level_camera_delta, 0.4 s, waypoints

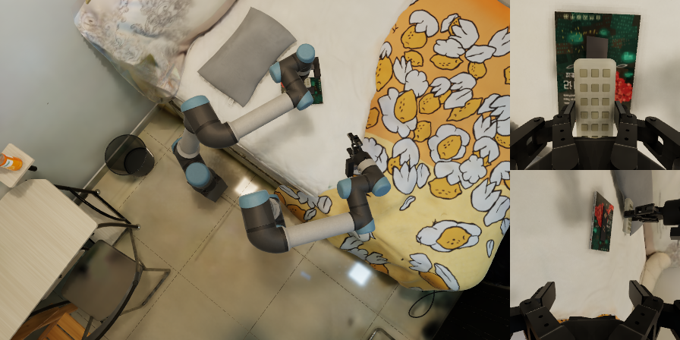R 423 1443 358, -24 57 78, -17 -82 55, 85. L 212 1526 675, 2 100 0, 10 -1 -99, 43. Camera 1558, 0 99 16, 100 0 0

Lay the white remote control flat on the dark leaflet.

R500500500500500500501 L530508502500505500460
